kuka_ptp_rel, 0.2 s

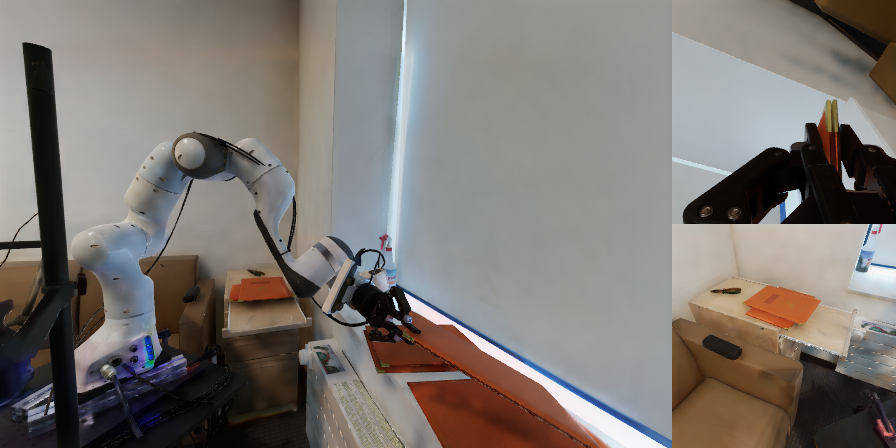R joints -62 32 1 -109 -110 115 29, 179 -726 271, -51 -85 -15, -25 31 -92, 17. Camera -348 -858 546, 86 50 -11, 51 -86 3

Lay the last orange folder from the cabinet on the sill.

PTP_REL {A1 -1.34, A2 2.95, A3 -0.83, A4 1.19, A5 -7.80, A6 2.11, A7 7.52}
GRIP(0.0)
